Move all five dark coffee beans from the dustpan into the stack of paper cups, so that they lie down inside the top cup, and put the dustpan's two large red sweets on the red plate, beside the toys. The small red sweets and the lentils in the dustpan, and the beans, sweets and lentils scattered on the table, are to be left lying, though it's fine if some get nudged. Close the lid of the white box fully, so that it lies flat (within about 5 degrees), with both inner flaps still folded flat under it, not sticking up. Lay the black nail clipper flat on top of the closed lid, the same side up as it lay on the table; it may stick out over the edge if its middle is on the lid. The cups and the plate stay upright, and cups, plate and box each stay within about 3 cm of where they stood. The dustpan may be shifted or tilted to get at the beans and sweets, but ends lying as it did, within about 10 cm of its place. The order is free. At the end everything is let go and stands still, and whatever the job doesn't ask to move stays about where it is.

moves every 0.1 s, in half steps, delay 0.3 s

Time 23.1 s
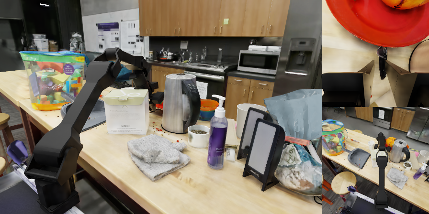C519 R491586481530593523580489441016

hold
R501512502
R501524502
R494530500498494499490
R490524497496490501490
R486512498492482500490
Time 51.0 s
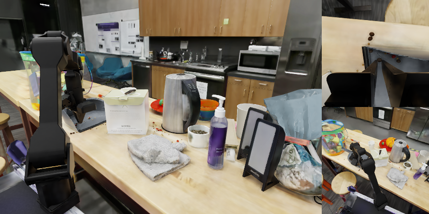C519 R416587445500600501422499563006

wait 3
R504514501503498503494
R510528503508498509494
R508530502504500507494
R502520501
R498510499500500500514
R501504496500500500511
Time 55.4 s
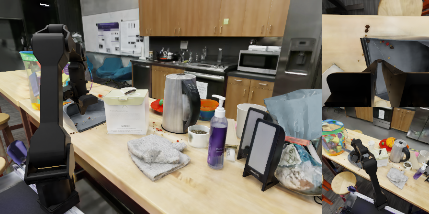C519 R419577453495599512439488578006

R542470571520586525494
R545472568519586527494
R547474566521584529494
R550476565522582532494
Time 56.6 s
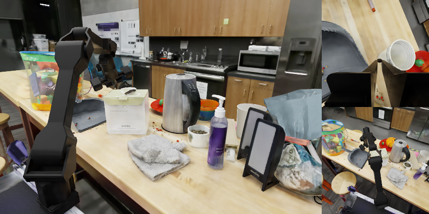C519 R448562494503580559593476529006

R532530553512530524494
R515542546505512510494
R504546537
R501524519
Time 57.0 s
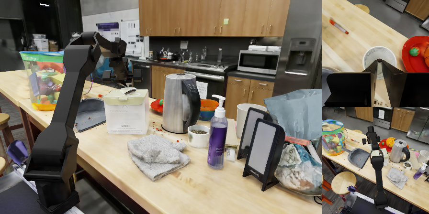C519 R459562504508573568600497492006

R500508506
hold
hold
hold
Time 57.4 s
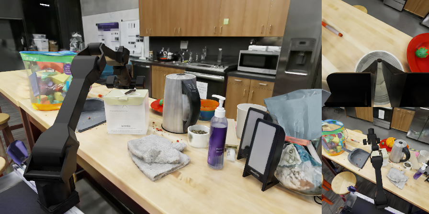C519 R459568509508572568599499490006

hold
R500500500500500500514
R500502500500500500508
R500502500500500500507
R500502500500500500495
hold
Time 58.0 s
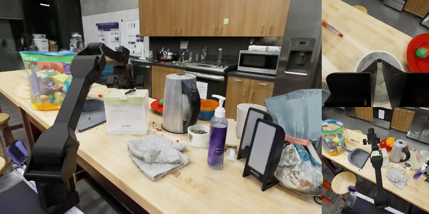C519 R459568509508572569599499490019

hold
hold
hold
R497476480
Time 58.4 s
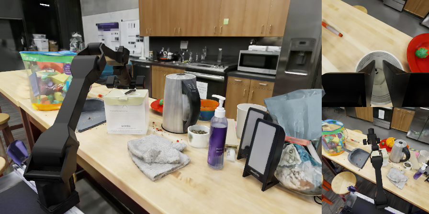C519 R459568509508572569599499490014

R497454462
R469456449491482489500
R443470446481464480500
R414502439472438469500
R401520439469424466500
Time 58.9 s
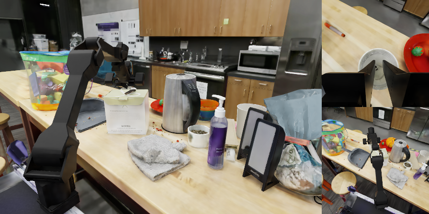C519 R458562504507573568600498491014

R399536432469416466500
R400544429470416468500
R406550424473414473500
R409550419474410476500
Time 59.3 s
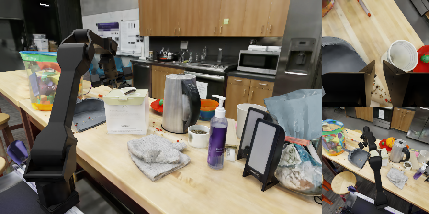C519 R441563491496584554591481536014

R416548412477408481500
R419544407476408482500
R430546412478416489500
R439546419481424492500
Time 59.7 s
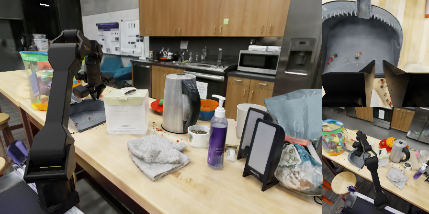C519 R422572475485594530549480585014

R465552450490454497500
R488556478496478499500
R499534496
R500510500
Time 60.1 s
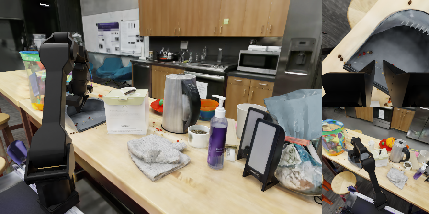C519 R407582456481598505490493599014

hold
hold
hold
hold
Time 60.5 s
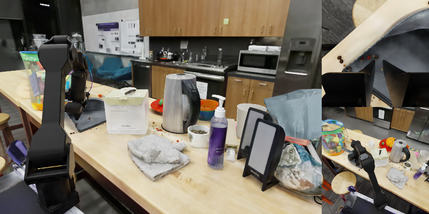C519 R408587455481598505489493599014

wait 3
R498508499497488503500
R494516498496474505500
R493518496496468507500
R491516495496470507500
R494518498497484503500
R500520500
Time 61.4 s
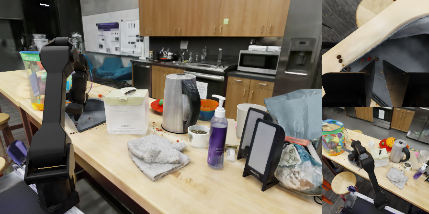C519 R407588455478597501478494597014

R500514500
R501510498
R500506500500500500485
R501506498500500500485
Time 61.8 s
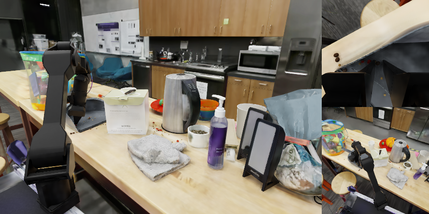C519 R406591454475597497469495595014

R500506500500500500494
R502504499498500499494
R502506499498500499494
R498494499
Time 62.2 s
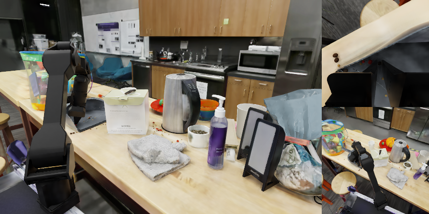C519 R406591455475597498469494595005

R502482499
R500470500
R500462500
R499472502
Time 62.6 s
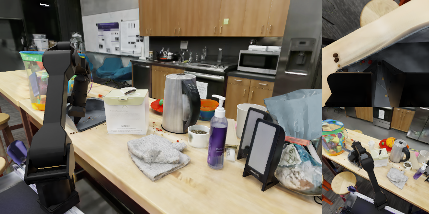C519 R406591454475597497469495595005

R499486502
R499496502
hold
hold
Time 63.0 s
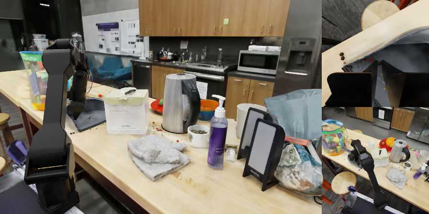C519 R406586454475597497469495595005

R503468505502506499495
R509442511502512499495
R527436542508540500495
R548448564513566500495
R565458582516584503495
R571462584517588507495
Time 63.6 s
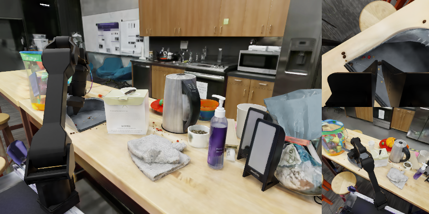C519 R407580456476597500475494597005

R574464581519590514495
R579464578521592515495
R583468573523590519495
R585468571524586524495
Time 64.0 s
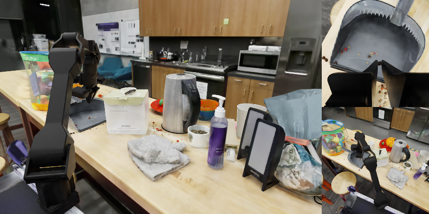C519 R419572473480595523531484594005

R587470566527584529495
R589470560528582531495
R589474552530578534495
R588474547529574536495
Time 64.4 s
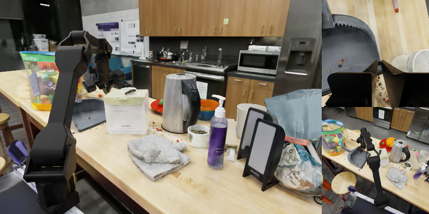C519 R436566489491587548582479554005

R567498549523554528495
R549520552515536519495
R522538546506514508495
R508540536
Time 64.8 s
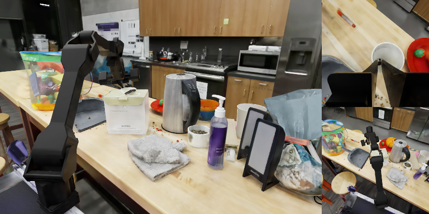C519 R454560500504575566600494501005

R503524520
R500506506
hold
hold
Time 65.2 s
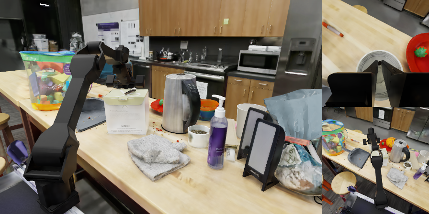C519 R459569508507573568599499490005

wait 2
R502498501502500499514
R500498500502500501513
R500502500500500500511
hold
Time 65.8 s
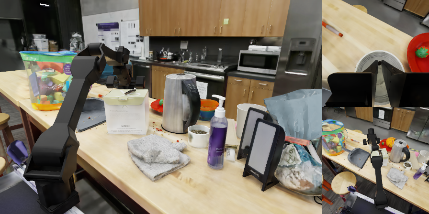C519 R459568509507573568599499490005

hold
hold
hold
R497478480
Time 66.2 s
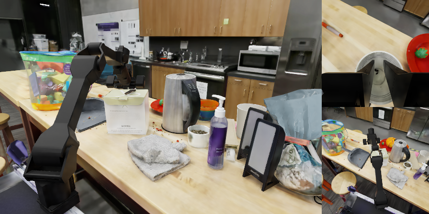C519 R459568509508572569599499490017

R492452462
R475450451493480488500
R457462450487460475500
R438486450480436463500
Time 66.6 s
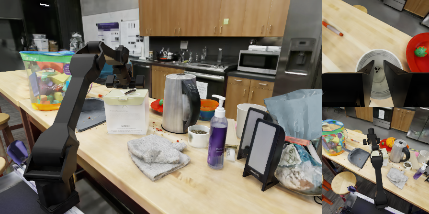C519 R459566506507573568599499490017

R428500454477422460500
R426516453477416460500
R427524449478414462500
R429536445479412467500
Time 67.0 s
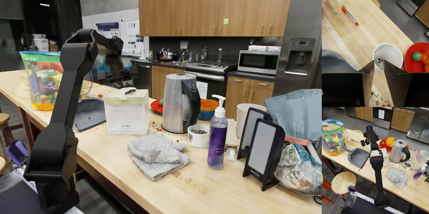C519 R447559495498580560593480530017

R429542443480410469500
R432544440483408474500
R433546438483406478500
R438544434484406485500
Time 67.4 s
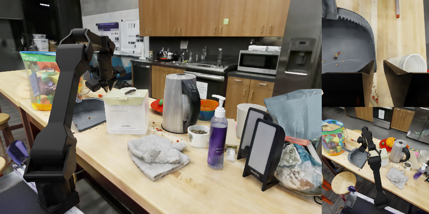C519 R433566484485590542552471580017

R440540430484404489500
R441534426487404494500
R443530427490404499500
R448532430490412505500
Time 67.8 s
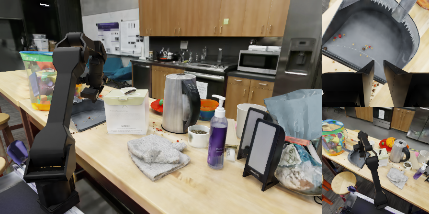C519 R420574469475595517488480597017

R456534437489422507500
R474544461488452505500
R487552481487478500500
R497532497494494498500
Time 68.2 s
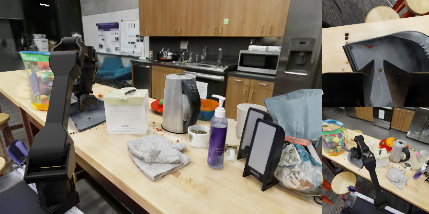C519 R411579456469595495438484577017

R500510500
hold
hold
hold
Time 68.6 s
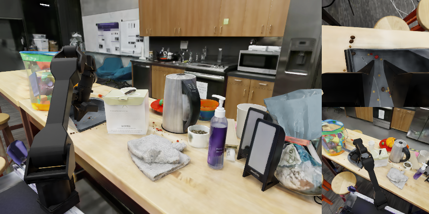C519 R409587452470594484427488567017

hold
R493514489
R487526481
R490530485
R496522493
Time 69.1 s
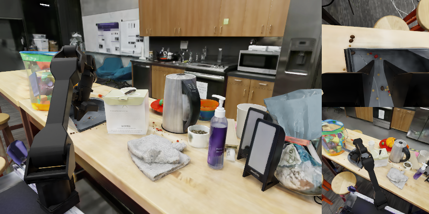C519 R409587452470594484427488567017

R501512498
R500508500
R501508498498502501483
R501506498498502501483
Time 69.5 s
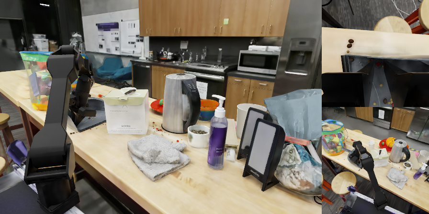C519 R407591449470594484426488566017

R501506498498500499495
R501506498
R501504498
R501504498
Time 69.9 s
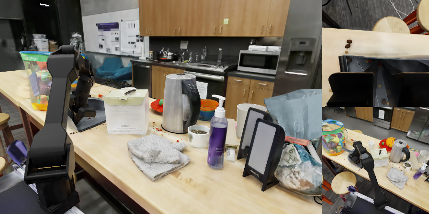C519 R406591450469594485427486567003

R502492499
R504484501
R505472504
R505462506
R501474504
R499488502
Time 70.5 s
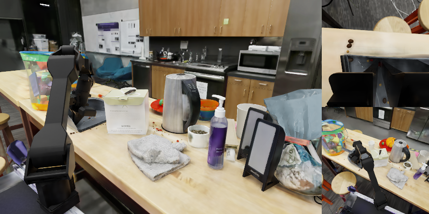C519 R407590450470594484427488567003

hold
hold
hold
hold
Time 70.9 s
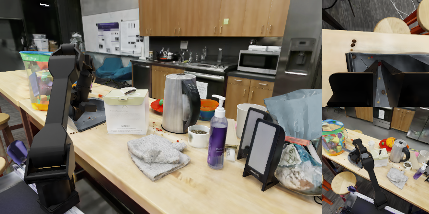C519 R408587450470594483427489567003

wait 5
R501470502506500502497
R504442507512500503497
R508402517523502507497
R510378522531504507497
R513364520537506509497
R512364516539506510497
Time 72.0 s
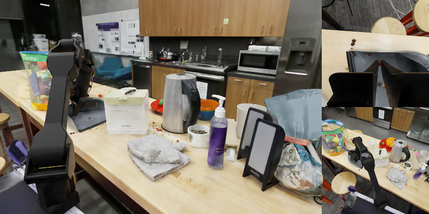C519 R408579452468594489427483566003

R531374528540516506497
R550384542541524504497
R581420564537536501497
R599454580532544497497
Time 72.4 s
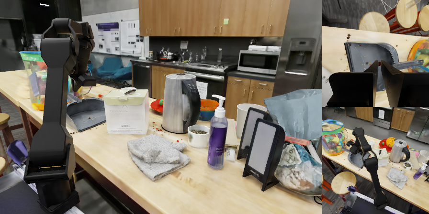C519 R410553456463592514431462562003

R611486583524548497497
R616500580520548496497
R620500573521546498497
R624500568521548498497
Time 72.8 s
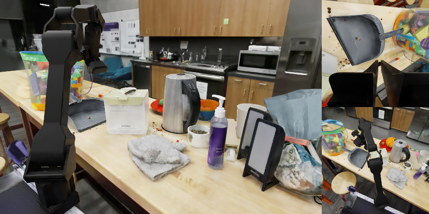C519 R429538472474584548450446568003

R628496559521548498497
R630496553521548500497
R635494544523546501497
R637492537523546501497
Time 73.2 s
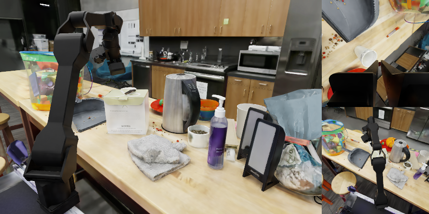C519 R454539486493576565473436572003

R632514527518544503497
R627530521513542504497
R598566515500532506497
R569592512489522507497
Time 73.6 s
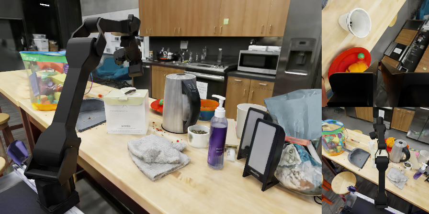C519 R477538494513566574492427567003

R540608506481514507497
R525616499479508508497
R518612497481506509497
R515608498483506508497
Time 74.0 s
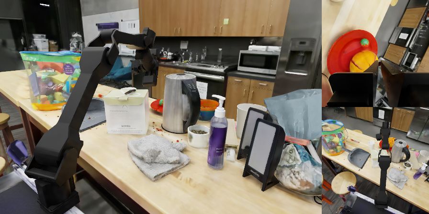C519 R495552497525568569509428568003

R512594502486504506497
R512580502490502505497
R510566501493502502497
R510556501
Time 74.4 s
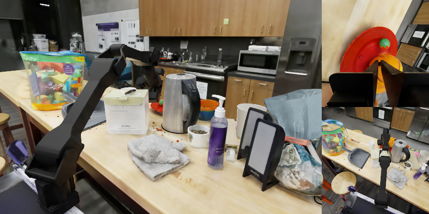C519 R498577496524579557516439578003

R506530502
R502512501
hold
hold
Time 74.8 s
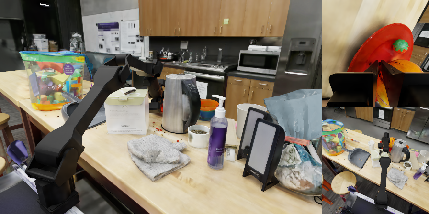C519 R500588496523581555517441579003

R501500498499502502515
R501500498499502502515
R502500501500500500513
hold
hold
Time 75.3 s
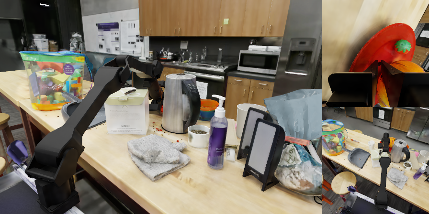C519 R500587496523581554517442579012

hold
hold
R496470499502500499500
R492442498504498499500
